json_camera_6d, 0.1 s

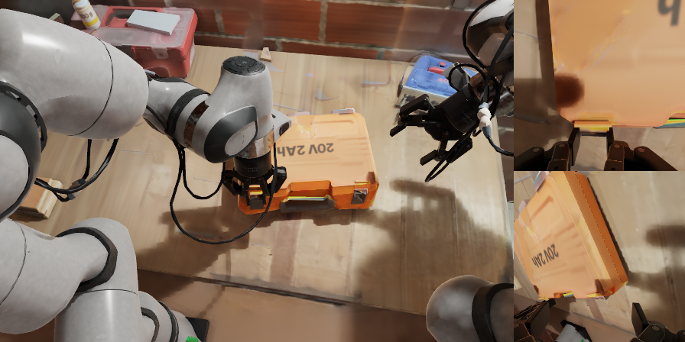R 311 -47 875, -58 49 65, 74 64 18, 89. L -2 62 925, 5 66 75, 100 -6 -2, 32. Camera 915, -8 -52 -85
{"right": {"position": [0.311, -0.047, 0.875], "rotation": [0.333, -0.591, 0.734, 0.745, 0.643, 0.179], "gripper": 0.089}, "left": {"position": [-0.002, 0.062, 0.925], "rotation": [-0.034, -0.751, 0.659, 0.998, -0.061, -0.018], "gripper": 0.032}}

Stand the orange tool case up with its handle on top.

{"right": {"position": [0.308, -0.065, 0.889], "rotation": [0.396, -0.507, 0.766, 0.563, 0.793, 0.234], "gripper": 0.089}, "left": {"position": [-0.005, 0.013, 0.889], "rotation": [-0.030, -0.631, 0.775, 0.995, -0.089, -0.034], "gripper": 0.000}}
